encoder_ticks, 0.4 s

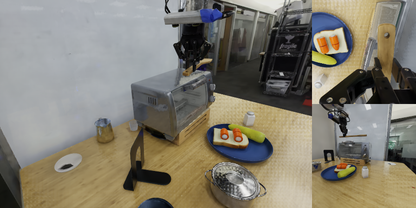R joints 8 10 -3 -96 -2 108 79, 623 44 312, 2 -4 -100, 96 26 1, 23. Camera 307 530 422, 66 -63 -41, -70 -71 -3
2134,2158,2013,960,2027,3271,2951,23

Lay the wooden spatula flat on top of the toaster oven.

2122,2351,2021,1169,2062,3241,2987,0
